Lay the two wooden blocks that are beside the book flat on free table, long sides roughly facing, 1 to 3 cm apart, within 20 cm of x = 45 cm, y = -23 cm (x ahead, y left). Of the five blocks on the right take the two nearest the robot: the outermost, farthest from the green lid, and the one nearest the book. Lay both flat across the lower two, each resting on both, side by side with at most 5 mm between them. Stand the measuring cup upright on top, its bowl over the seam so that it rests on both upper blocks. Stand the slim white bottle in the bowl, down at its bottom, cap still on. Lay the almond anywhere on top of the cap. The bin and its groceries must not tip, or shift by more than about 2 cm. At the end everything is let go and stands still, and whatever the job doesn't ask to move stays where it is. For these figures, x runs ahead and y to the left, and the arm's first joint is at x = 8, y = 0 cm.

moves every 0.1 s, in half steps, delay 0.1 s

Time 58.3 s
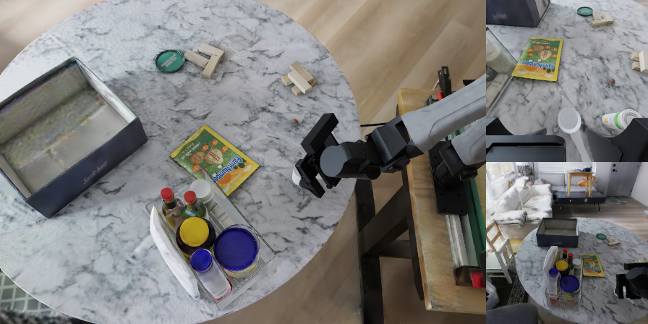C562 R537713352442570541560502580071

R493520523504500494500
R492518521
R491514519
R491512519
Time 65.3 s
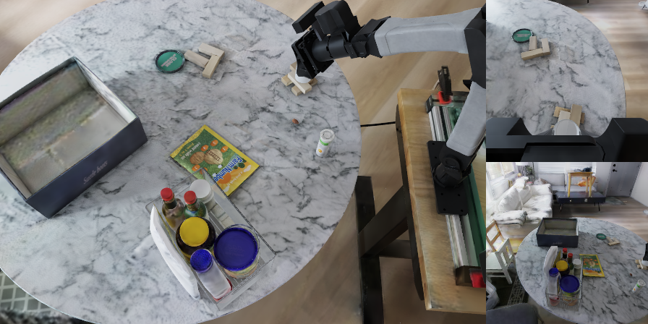C562 R540710429448571547567499575043

R491502515
R491496515
R492496512
R492496512
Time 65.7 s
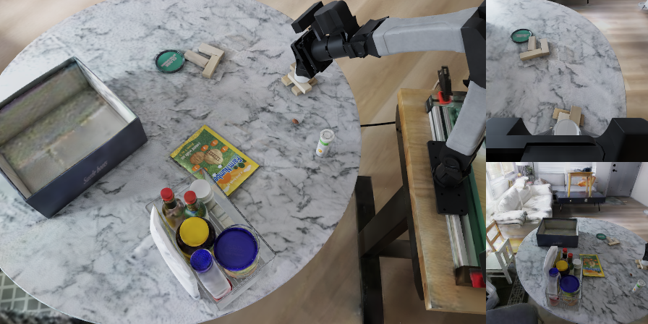C562 R539711430448571547567499575043

R492496512
R492496512
R495496509
R498496505
R497496503
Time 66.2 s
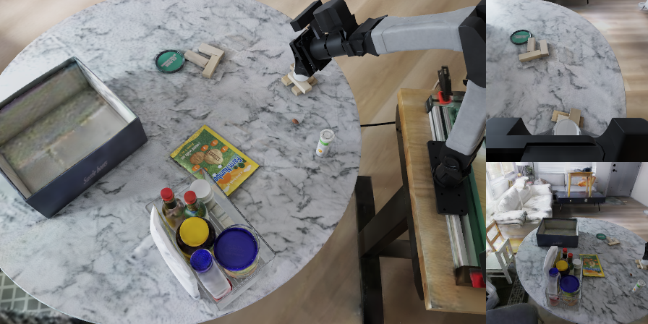C562 R539711431448571547567500575043

R498498501
hold
hold
hold
R500500500500500500523
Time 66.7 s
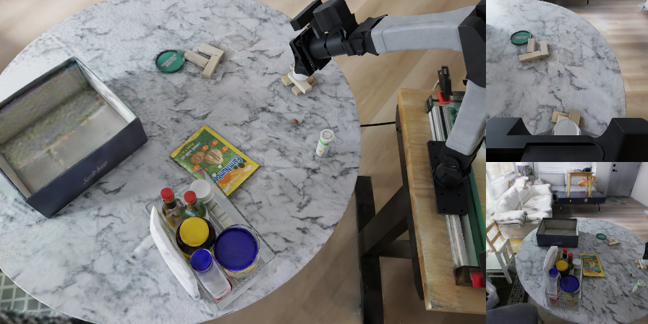C562 R538710431447571547567500575043

R499500498500500500523
R500500500500500500514
hold
hold
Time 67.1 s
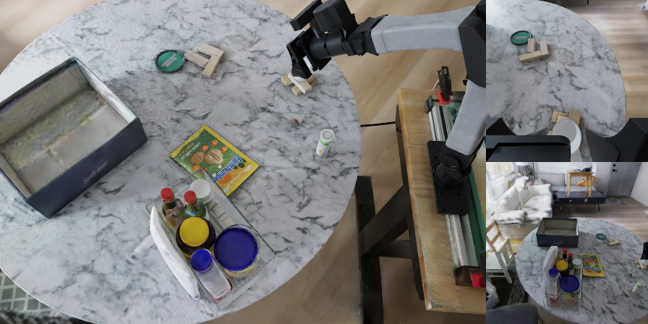C562 R538710431447571547567500575067

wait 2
R498478501504500505500
R496458502506500508500
R496436502510500513500
R496414502515500518500
R504398474510494508500
R510400445501490497500
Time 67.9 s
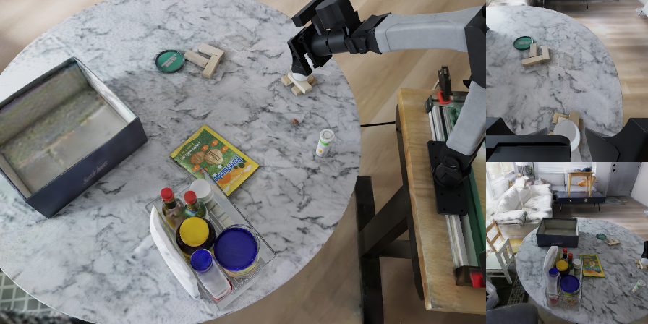C562 R539706431446569549566500575067

R510424425497488493500
R503440420499486494500
R509460414496488491500
R515470416495490489500
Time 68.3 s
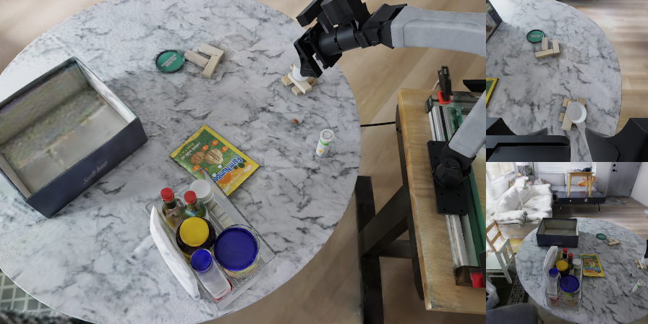C562 R542698419449576540561500579067

R516474418496492491500
R515474421497492493500
R518478419497494493500
R521486416495496489500
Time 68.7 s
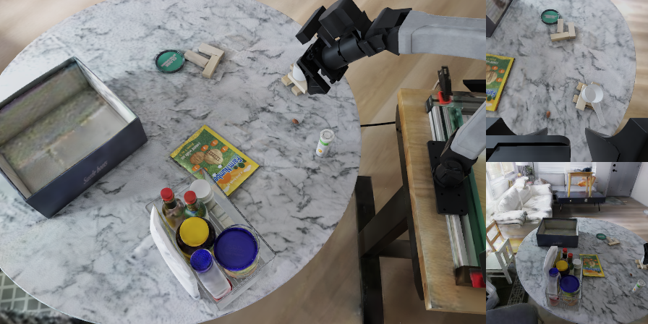C562 R545697405453583531555499584067

R525492414494496487500
R527496413494496487500
R527494415493496490500
R528496421493498490500
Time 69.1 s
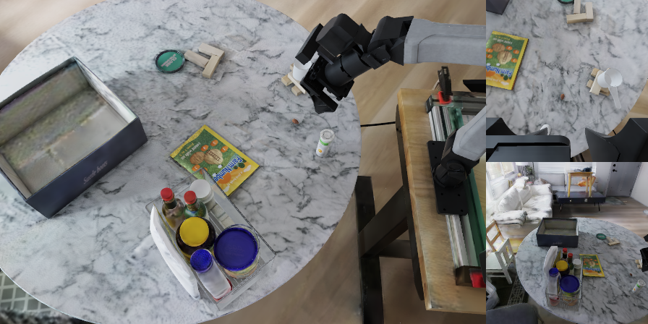C562 R548697391459588524549499587067

R525498443497500493500
R522500453497502493500
R522500457498502495500
R522500457498500495500
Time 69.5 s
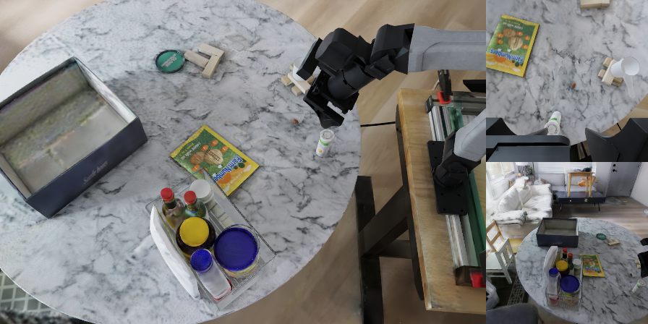C562 R550697381464592518546500589067

R518498463498500496500
R521498469
R518498472501502497500
R517498475501502497500
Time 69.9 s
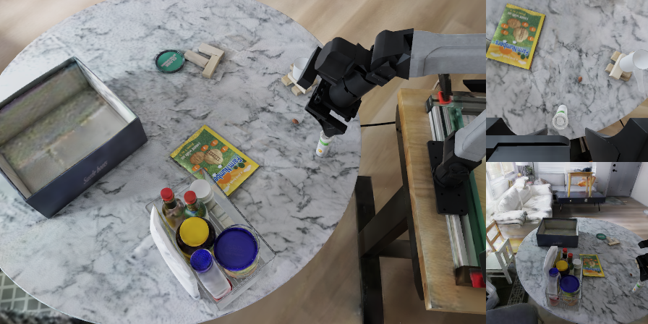C562 R552697376467593516544501590067

R518500476500502496500
R517500479
R515500480501502497500
R513498485
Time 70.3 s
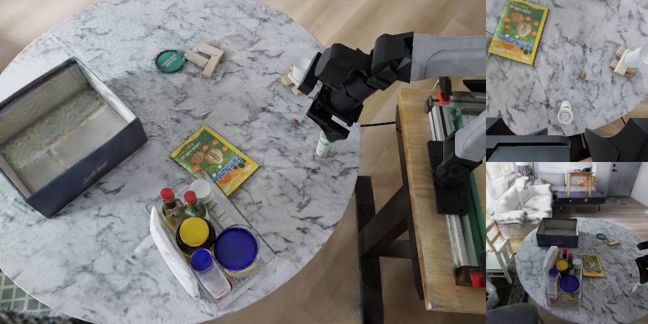C562 R553697373469594514544501590067

R514498492
R511498495
R511498495
R511498495
R512498497
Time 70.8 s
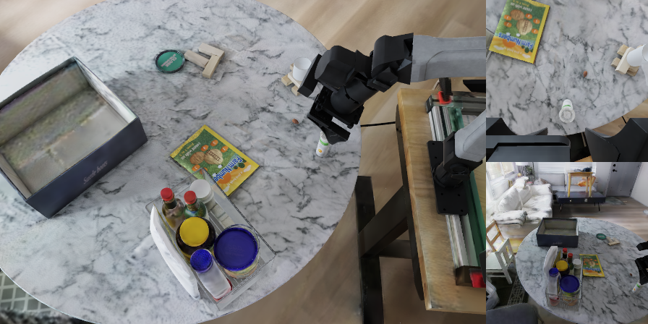C562 R553697372469594514544501590067

R512498497
R510500498
R506502499
R504502500
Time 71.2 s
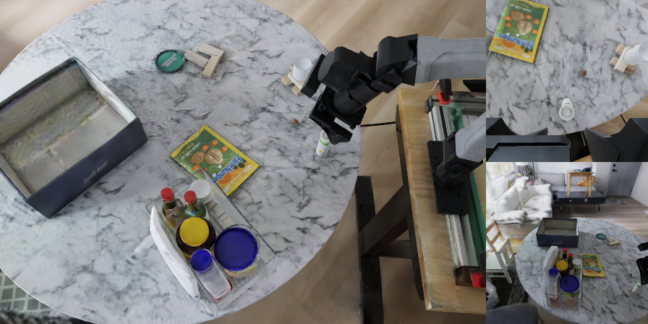C562 R554697371469594515544500590067

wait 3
R496506502
R493514503
R486528508
R481540511
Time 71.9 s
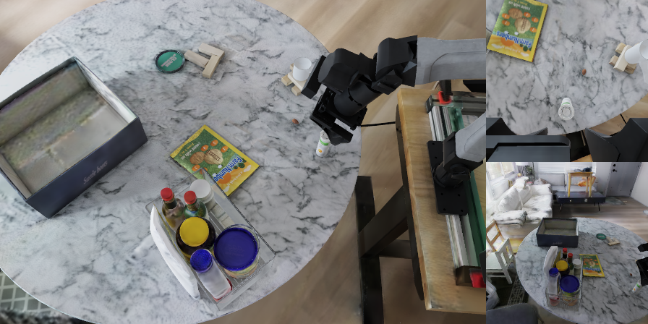C562 R554698371469594516545500590067

R486538508
R489542509499498494500
R487540510
R487540510
